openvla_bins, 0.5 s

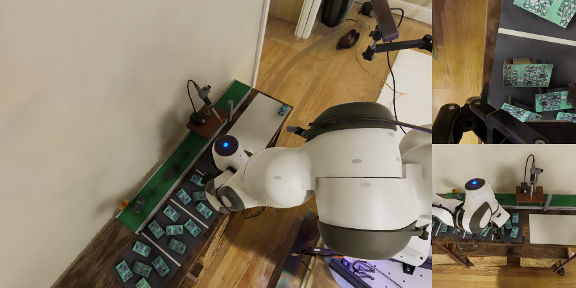R 58 128 1015, 9 36 93, -89 -39 24, 88. Camera 993, 0 -51 -86

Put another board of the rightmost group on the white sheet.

128 128 128 128 128 128 255
